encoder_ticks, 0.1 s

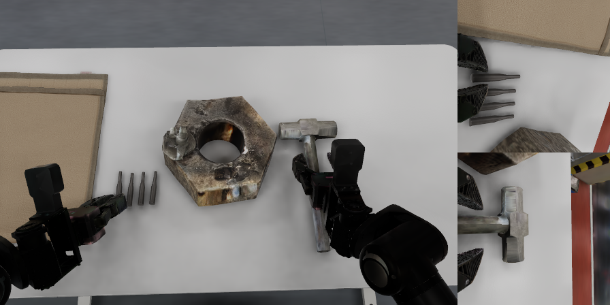R joints -4 -32 23 -108 -50 34 -34, 522 -216 31, 79 1 -61, 1 -100 -1, 54. L joints -13 64 -47 -114 93 12 33, 433 212 18, 62 -25 -75, 0 -95 31, 18. Camera 149 -4 864, 42 -3 -91, -2 -100 2
2005,1689,2306,823,1484,2440,1663,54,1899,2772,1508,749,3101,2185,2420,18

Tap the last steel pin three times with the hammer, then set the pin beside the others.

2015,1673,2285,771,1455,2473,1633,55,1897,2796,1516,724,3125,2190,2431,28
